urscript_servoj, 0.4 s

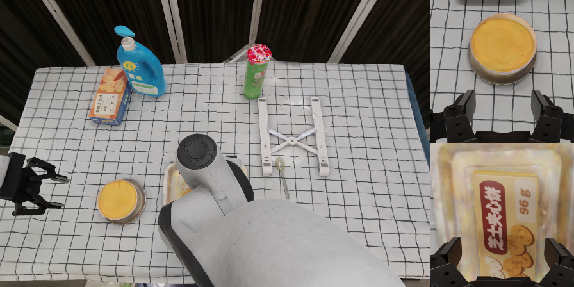R joints 42 14 -6 -140 -1 156 78, 403 43 80, 5 0 -100, -100 -8 -5, 81. L joints -66 15 104 -146 -43 115 109, 335 410 154, 5 -50 -87, -100 -10 0, 55. Camera 227 -13 839, 38 5 -92, 10 -100 -2
servoj([0.7350, 0.2426, -0.1005, -2.4422, -0.0123, 2.7242, 1.3621]) # right
rq_move(13) # right
servoj([-1.1490, 0.2596, 1.8193, -2.5496, -0.7491, 1.9989, 1.8996]) # left
rq_move(91) # left

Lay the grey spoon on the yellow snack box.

servoj([0.7087, 0.2010, -0.1579, -2.4914, 0.0177, 2.7234, 1.5000]) # right
rq_move(177) # right
rq_move(90) # left
